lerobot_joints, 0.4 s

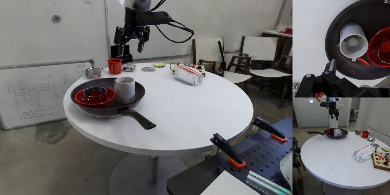R joints 2 13 13 -124 -8 151 9, 599 157 222, 22 5 -97, -20 98 0, 88. Camera -36 470 399, 76 -46 -46, -51 -86 2
{"j1.pos": 1.5, "j2.pos": 13.1, "j3.pos": 13.2, "j4.pos": -124.4, "j5.pos": -8.2, "j6.pos": 150.6, "j7.pos": 9.2, "grip.pos": 100}

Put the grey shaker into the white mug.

{"done": true}
